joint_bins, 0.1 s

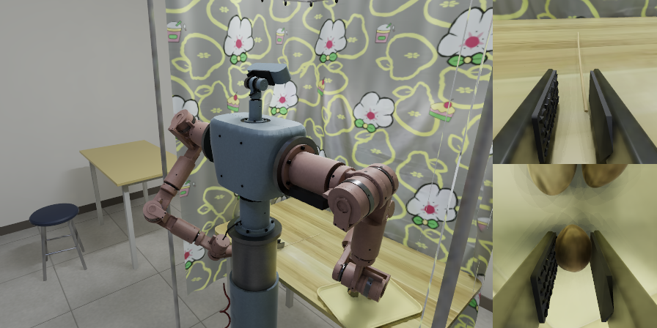R joints -80 99 77 -104 -13 128 46, 271 -233 20, -21 -12 -97, -59 -78 22, 22. L joints -42 -100 133 -91 -33 -41 61, 282 154 18, 97 -14 -18, -14 -99 0, 22. Camera -629 -745 834, 59 74 -33, 78 -62 0

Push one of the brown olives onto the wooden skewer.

128 128 128 128 128 128 128 59 130 130 128 123 129 129 127 69
